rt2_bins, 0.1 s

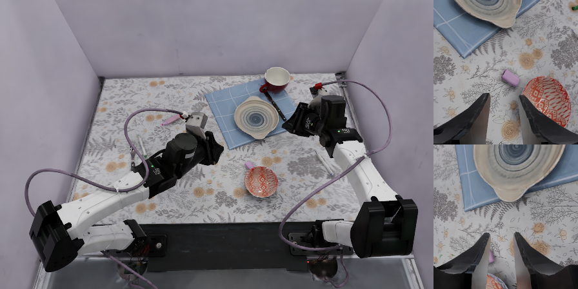R 353 -214 188, 74 39 -55, 13 -88 -45, 21. L 252 29 219, 75 -54 -37, -42 -83 37, 27. Camera -179 13 943, 52 2 -86, -1 -100 -3

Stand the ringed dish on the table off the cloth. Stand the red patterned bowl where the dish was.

0 134 124 121 132 135 127 198 126 123 121 131 132 128 183
